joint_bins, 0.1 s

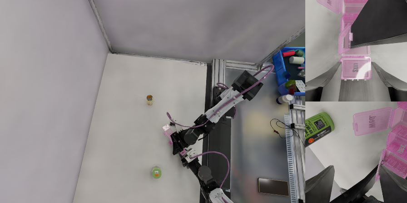R joints 53 92 45 0 9 99, 246 28 70, 53 44 -72, -56 -45 -69, 61. L joints -56 88 12 51 -7 -4, 203 38 28, 60 -68 -43, -75 -66 0, 38. Camera 384 42 1044, 3 -27 -96, -99 -14 0

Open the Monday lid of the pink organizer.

128 130 130 128 128 128 173 128 128 128 128 128 128 0
